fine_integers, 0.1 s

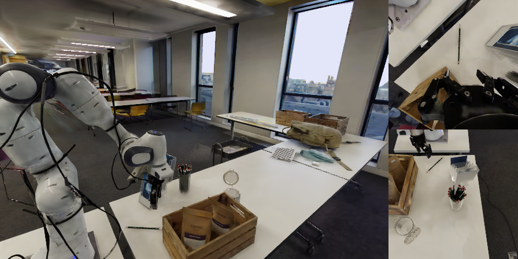R 343 -14 155, 0 3 -100, 61 79 2, 79. Camera 35 -720 720, 57 78 -27, 81 -58 2
34328,-1442,15501,-10090,-29674,-404,7873

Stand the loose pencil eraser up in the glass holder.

34730,-1272,6793,-10114,-29407,-222,7803
